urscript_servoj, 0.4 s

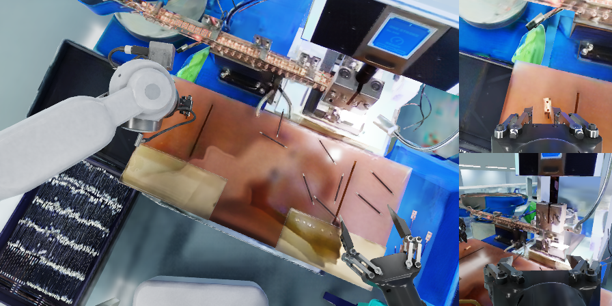R joints -98 64 73 134 37 -34 -26, 420 -332 164, 93 25 -26, 26 -96 2, 88. L joints -36 -72 78 -68 -155 37 -55, 664 43 35, 34 -3 -94, -10 -100 0, 27. Camera 348 -90 771, 27 1 -96, 5 -100 0
servoj([-1.7047, 1.1100, 1.2675, 2.3435, 0.6394, -0.5955, -0.4600]) # right
rq_move(0) # right
servoj([-0.6262, -1.2653, 1.3661, -1.1861, -2.7043, 0.6436, -0.9625]) # left
rq_move(178) # left

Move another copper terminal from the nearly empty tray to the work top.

servoj([-0.8247, -1.0868, 1.5643, -1.2919, -2.6940, 0.7252, -0.7829]) # left
rq_move(255) # left
